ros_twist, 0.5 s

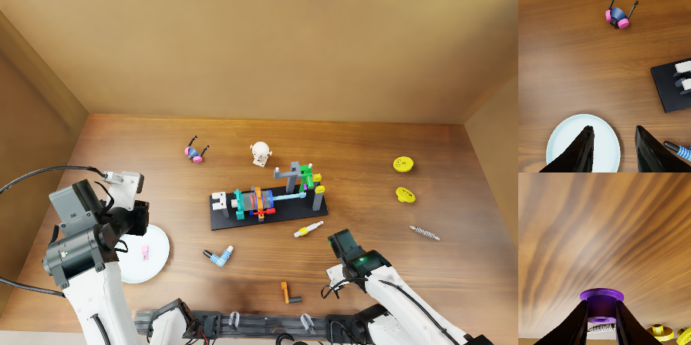R 172 -272 47, 24 -44 -86, 91 41 5, 21. L 247 334 296, 65 2 -76, -7 -99 -8, 31. Camera 12 40 895, 49 1 -87, 3 -100 0

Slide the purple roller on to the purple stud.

right_twist: {linear: {x: 0.058, y: 0.044, z: 0.024}, angular: {x: 0.34, y: -0.41, z: -0.38}}
right_gripper: {position: 0.009}
left_twist: {linear: {x: 0.054, y: -0.084, z: -0.066}, angular: {x: 0.10, y: -0.10, z: -0.63}}
left_gripper: {position: 0.031}
